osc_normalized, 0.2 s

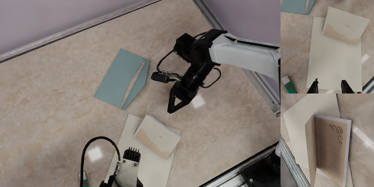R 296 -196 81, -32 69 -65, 31 -57 -76, 34. L 165 17 161, 44 -38 -82, -65 -76 0, 31. Camera 147 1 766, 32 -17 -93, -45 -90 1

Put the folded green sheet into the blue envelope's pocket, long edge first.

[-0.002, 0.004, -0.002, 0.000, 0.011, 0.002, 0.27, -0.010, 0.011, 0.003, 0.011, -0.004, -0.019, 0.36]
